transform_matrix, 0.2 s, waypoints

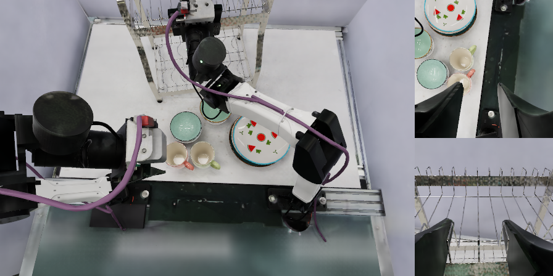R 441 52 393, 95 14 27, 15 -99 0, 60. L 48 93 400, 9 -80 -59, -99 -12 1, 44. Camera -38 -2 827, 30 1 -95, 4 -100 0
right matrix: -0.268 0.150 0.952 0.441 -0.044 -0.989 0.143 0.052 0.962 -0.003 0.272 0.393; gripper: 0.060
left matrix: 0.074 -0.993 0.093 0.048 -0.585 -0.119 -0.802 0.093 0.808 0.005 -0.590 0.400; gripper: 0.044

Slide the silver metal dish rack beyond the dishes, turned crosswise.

right matrix: -0.243 0.044 0.969 0.448 -0.003 -0.999 0.044 0.007 0.970 0.008 0.243 0.390; gripper: 0.020
left matrix: 0.074 -0.993 0.094 0.048 -0.584 -0.119 -0.803 0.094 0.808 0.005 -0.589 0.400
